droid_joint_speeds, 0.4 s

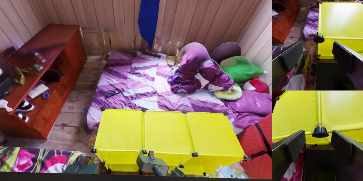R joints -112 84 50 -95 -31 35 64, 335 -65 23, 62 28 -73, -3 -93 -38, 48. L joints -50 -69 144 -103 79 56 -95, 292 266 57, 75 1 -66, 2 -100 0, 59. Torso joints 145. Base. Camera 108 -1 887, 66 0 -76, 2 -100 2

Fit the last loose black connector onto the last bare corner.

[-0.19, -0.03, -0.09, -0.36, -0.09, 0.22, -0.05, 0.24, 0.00, 0.00, 0.00, 0.00, 0.00, 0.00, 0.00, 0.26, 0.000, 0.000, 0.000, 0.000]
